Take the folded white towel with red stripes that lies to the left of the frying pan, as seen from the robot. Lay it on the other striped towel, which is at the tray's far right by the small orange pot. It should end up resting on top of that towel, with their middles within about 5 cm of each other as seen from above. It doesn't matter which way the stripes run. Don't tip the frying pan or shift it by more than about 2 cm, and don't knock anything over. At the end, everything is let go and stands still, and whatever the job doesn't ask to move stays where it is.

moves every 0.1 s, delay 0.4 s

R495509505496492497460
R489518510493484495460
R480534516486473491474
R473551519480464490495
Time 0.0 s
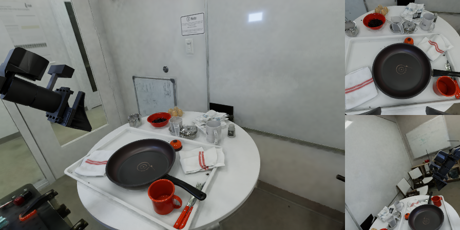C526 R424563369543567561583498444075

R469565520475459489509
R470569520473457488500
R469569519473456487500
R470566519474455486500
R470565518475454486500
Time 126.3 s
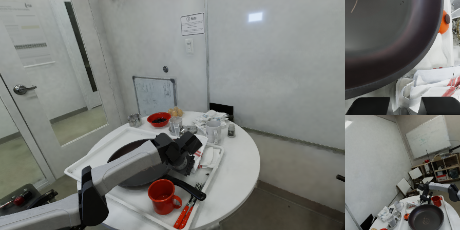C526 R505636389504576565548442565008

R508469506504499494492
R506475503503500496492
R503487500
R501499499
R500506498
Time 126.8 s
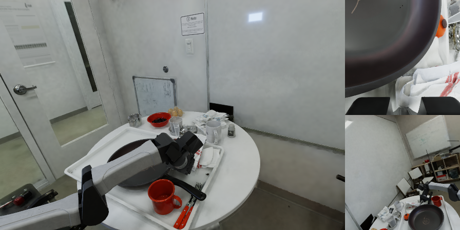C526 R506634390503574567545439565008

R500507498
R500507498
R500507498
R500506498
R500506498
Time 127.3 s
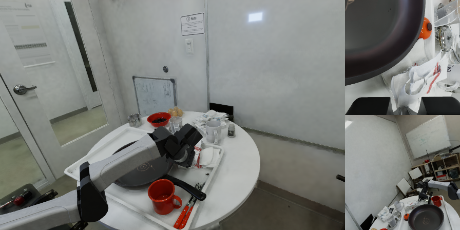C526 R507626392506571570541434563008

R500506498
R500506498
R500506498
R501509498498501500492
R501512499497501499492
R501514499496501499492
R500517500495500499492
R499520501495500499492
R498520501495500498492
R498516501496500498492
R497516502497499499492
R496516503
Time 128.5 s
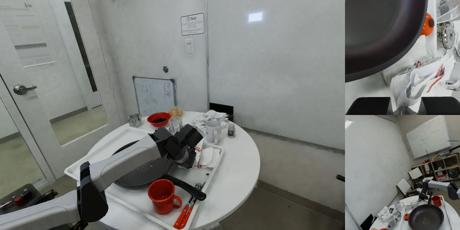C526 R509628391508573568541435564008

R495516504
R494516504
R494516504
R494514504
R495507504
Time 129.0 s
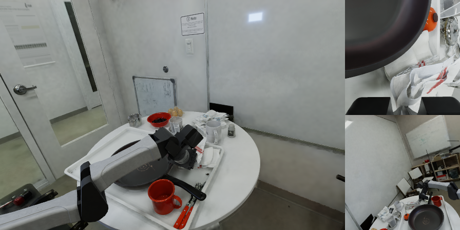C526 R510628390511574567541436565008

R498497504
R500493503
R500494502
R500495502
R500495501
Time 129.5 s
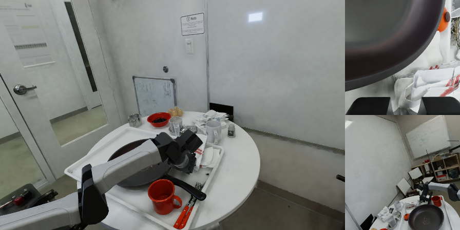C526 R509634390509576565541438567008

R500495501
R500495501
R500496501
R500497501
R500497501
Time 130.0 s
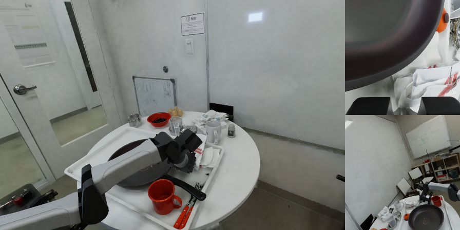C526 R509633391509575565540437567008

R500497501
R500497501
R500497501
R500497501
R500497501
R500497501
R500497501
R500498500
R500498500
R500498500
R500498500
R500490500
R500483500499502499492
R501476501
R504468502500503497492
R508468504500505495492
R510475504500507495492
R511485503499508495492
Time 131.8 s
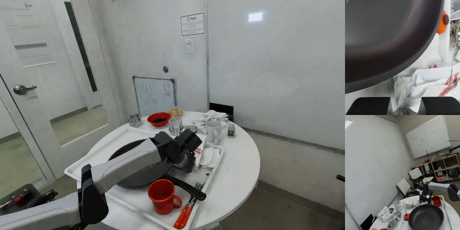C526 R508633391508576565541438567008

R512490501499509496492
R512490499499509496492
R511492497499507497492
R510493495499506497492
R509493494499505498492
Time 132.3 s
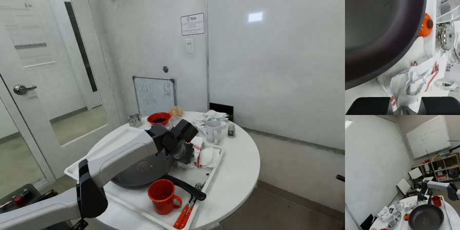C526 R509625395513574566539435565008

R508493494499505498492
R508493494499505498492
R508493494499504498492
R507493495499504498492
R506493496499503498492
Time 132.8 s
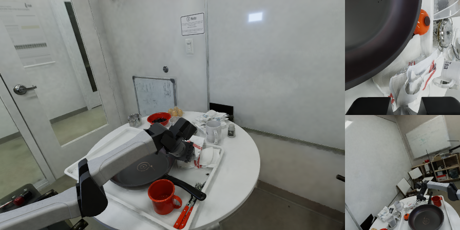C526 R510625396516574566540434564008

R504493497
R503495498
R501497499
hold
hold
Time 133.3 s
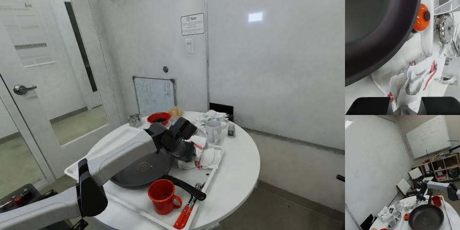C526 R511624395519575564541435564008

hold
R500498500501499500534
R500496500501499500534
R499495501501499500530
R499493501501499500509
R498493501
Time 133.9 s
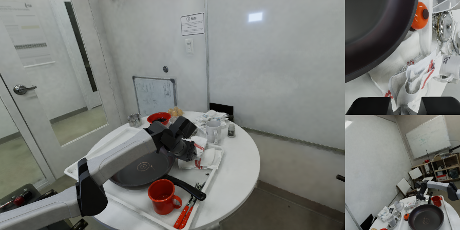C526 R512623395520575563541435564010

R498493501
R498494501
R497495500
R496487498500500501500
R495480497499500501500
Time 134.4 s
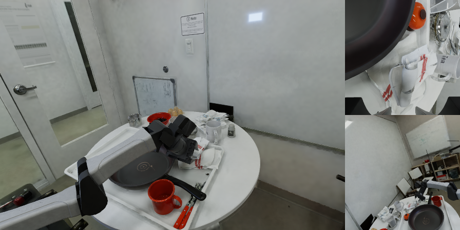C526 R512622395521574564540434563041

R491468494497503500500
R488459491495505499500
R482453486491509499500
R476451486488511499500
R471450488486513499500
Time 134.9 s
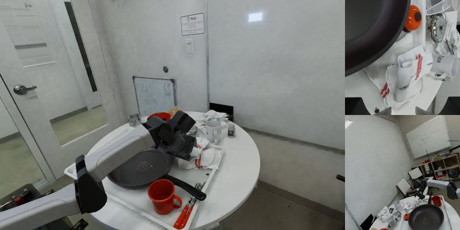C526 R511617394521575563541435564041

R470451487486514498500
R481471489489511499500
R493494491493508501500
R500517493494505504500
R500530495493503506500
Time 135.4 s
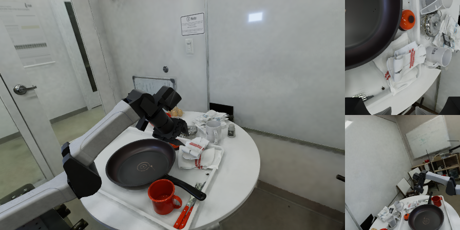C526 R502595387528582550548443567041

R499529497494501506500
R499527497495501506500
R499523498496500505500
R499519500497500504500
R499516500498500503500
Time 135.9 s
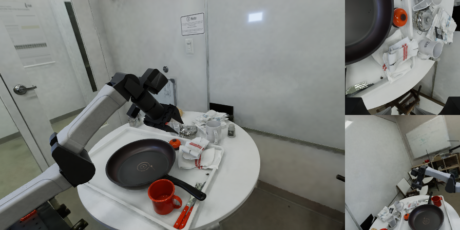C526 R499584386535582544550443565041

R499513500
R500511500
R500509501
R500506501
R500502501
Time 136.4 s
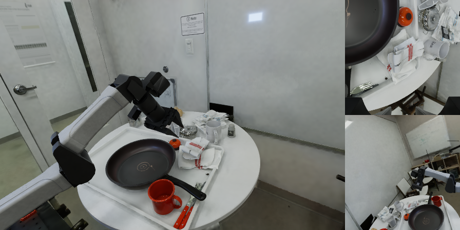C526 R499588385533585542552447567041

hold
hold
hold
hold
hold
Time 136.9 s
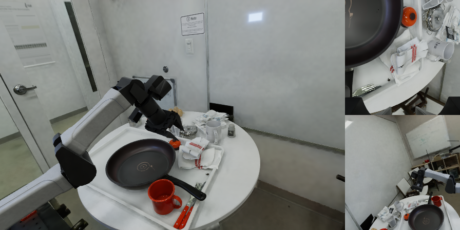C526 R499591385531586541553449567041

hold
hold
hold
hold
hold
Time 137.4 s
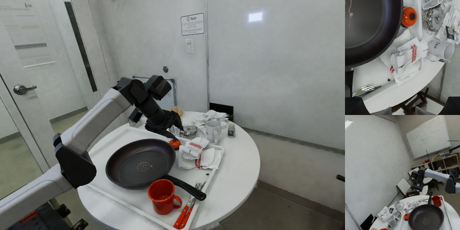C526 R499591385531586541553449567041

hold
hold
hold
hold
hold
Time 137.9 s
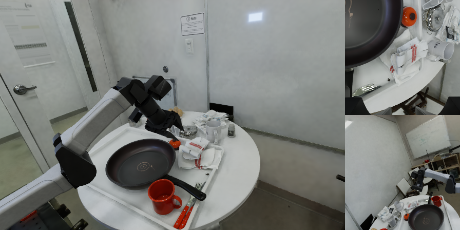C526 R499591385531586541553449567041

done
